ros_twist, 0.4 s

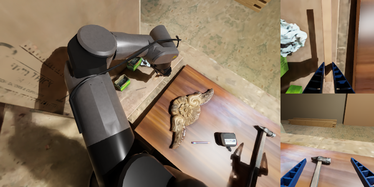R 432 -322 168, 92 24 -30, 25 -97 0, 101. L 401 375 84, 15 0 -99, -1 -100 0, 17. Camera 86 258 726, 23 18 -96, 64 -77 0

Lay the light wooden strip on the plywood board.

right_twist: {linear: {x: 0.000, y: 0.000, z: 0.000}, angular: {x: 0.00, y: 0.00, z: 0.00}}
right_gripper: {position: 0.101}
left_twist: {linear: {x: 0.014, y: 0.024, z: -0.069}, angular: {x: 0.00, y: 0.00, z: 0.00}}
left_gripper: {position: 0.000}
